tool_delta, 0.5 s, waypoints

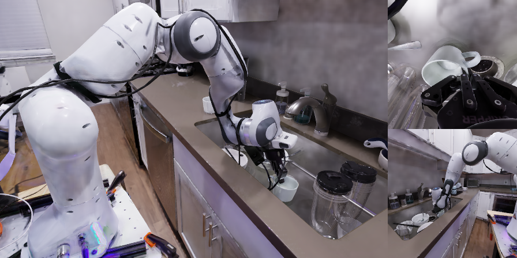R 343 603 709, 30 95 -10, -7 12 99, 7. Camera 471, -1 46 89, 100 2 0

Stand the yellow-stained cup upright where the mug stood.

R493504516499498495493
